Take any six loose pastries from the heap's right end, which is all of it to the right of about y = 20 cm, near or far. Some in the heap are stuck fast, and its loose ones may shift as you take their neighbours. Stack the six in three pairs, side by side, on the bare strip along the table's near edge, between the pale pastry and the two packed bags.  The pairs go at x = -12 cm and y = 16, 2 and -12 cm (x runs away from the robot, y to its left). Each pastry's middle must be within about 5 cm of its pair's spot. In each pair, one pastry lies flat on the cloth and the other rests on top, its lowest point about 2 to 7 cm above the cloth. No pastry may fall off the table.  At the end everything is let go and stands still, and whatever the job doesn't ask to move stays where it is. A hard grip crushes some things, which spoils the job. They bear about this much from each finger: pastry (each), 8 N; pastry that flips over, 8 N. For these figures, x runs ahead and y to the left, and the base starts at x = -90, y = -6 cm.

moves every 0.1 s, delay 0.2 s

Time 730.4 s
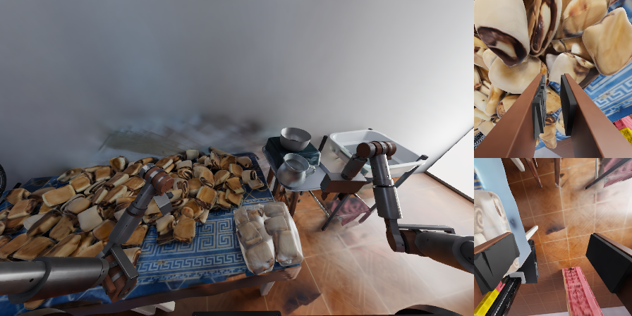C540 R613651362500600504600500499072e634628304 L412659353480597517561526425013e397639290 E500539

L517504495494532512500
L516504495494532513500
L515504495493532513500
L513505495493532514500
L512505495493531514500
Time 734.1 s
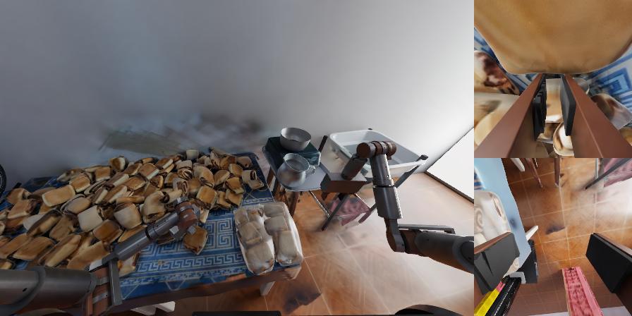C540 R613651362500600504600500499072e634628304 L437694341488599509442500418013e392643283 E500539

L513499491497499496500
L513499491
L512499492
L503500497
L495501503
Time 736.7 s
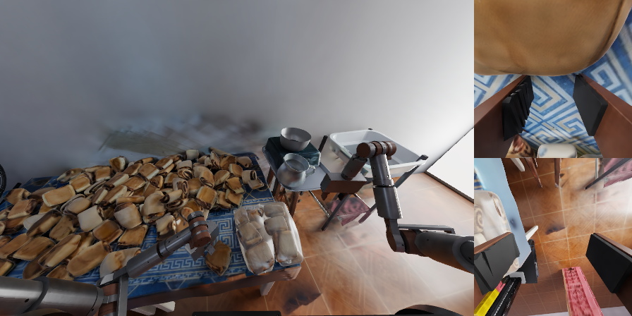C540 R613651362500600504600500499072e634628304 L466696318501600500438500422040e405646275 E500539

L502499498
hold
hold
L498492502
L497485503
L495478505
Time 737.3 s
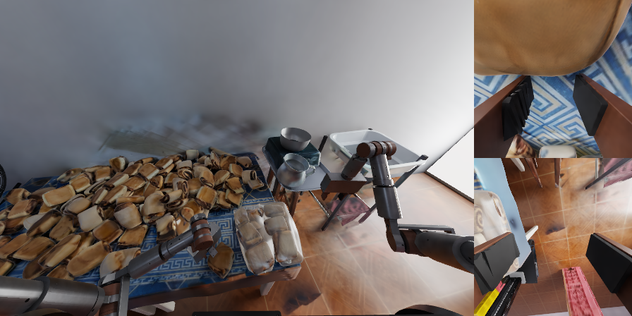C540 R613651362500600504600500499072e634628304 L467696317500600500437500422040e406645276 E500539

L493472507500499500500
L487467515501493499532e494493517
L481464521502488498532e490493519
L470463531504482497513
L463463537505477496500
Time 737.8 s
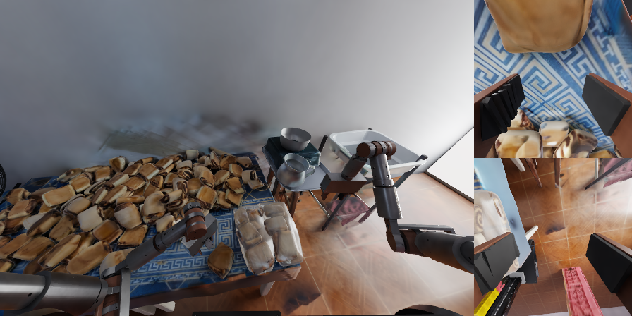C540 R613651362500600504600500499072e634628304 L463682321501600500443501418066e406643280 E500539

L459465540505475497500
L458467541506474497500e483491518
L456468541507474496500e480491518
L454469541507475496500
L454470541507474495500
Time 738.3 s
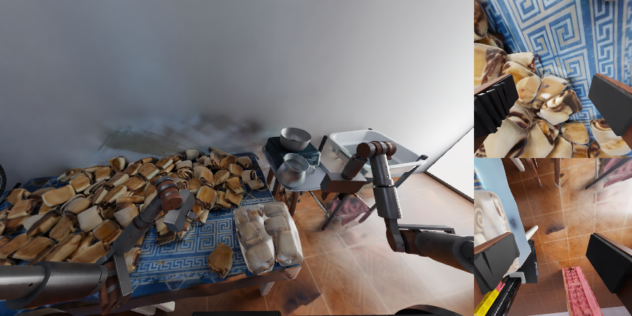C540 R613651362500600504600500499072e634628304 L442664341504599511484512402072e399640288 E500539

L454471541508473495500
L454476541508472495500
L455480541508472494500
L467498533506479495500
L479513525504485496500
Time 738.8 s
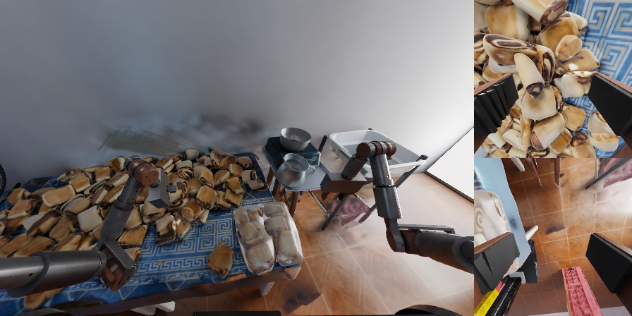C540 R613651362500600504600500499072e634628304 L417650362504596527535524409072e393636294 E500539

L490519514501492498500
L497517507
L499509503
L499503500
L500500500
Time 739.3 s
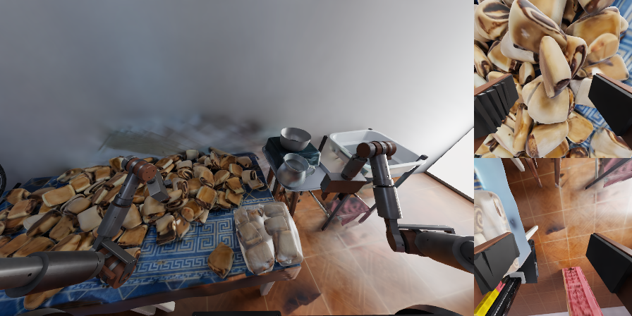C540 R613651362500600504600500499072e634628304 L410655372503595532552526419072e390637293 E500539

hold
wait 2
L502506501501499502484
L505513503501498504484
L504519504500499503494
L501521506
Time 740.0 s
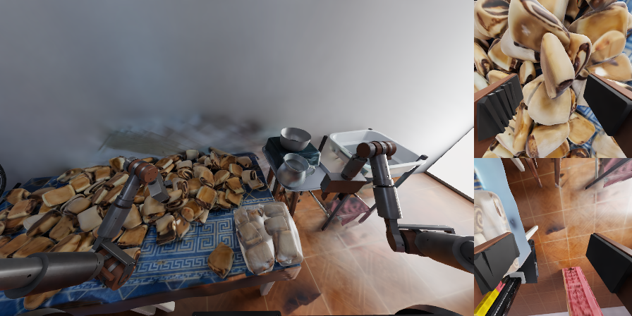C540 R613651362500600504600500499072e634628304 L409657373500594533553528420060e390637292 E500539

L499521506
L499519506
L499515504
L499511503
L499506502500500500493
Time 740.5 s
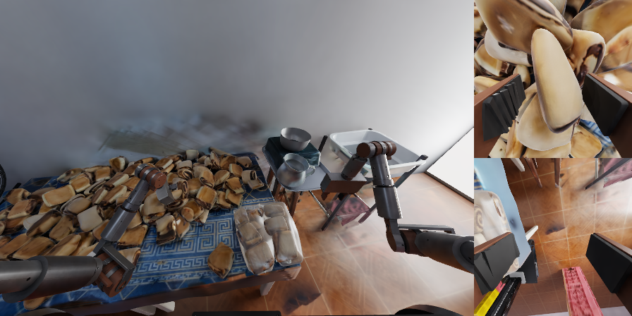C540 R613651362500600504600500499072e634628304 L411667376499594533552529420058e390639289 E500539

L500502501500500500493
L500499500500500500491
L500498500500500500492
L500498500500500500491
L500497500500500500493
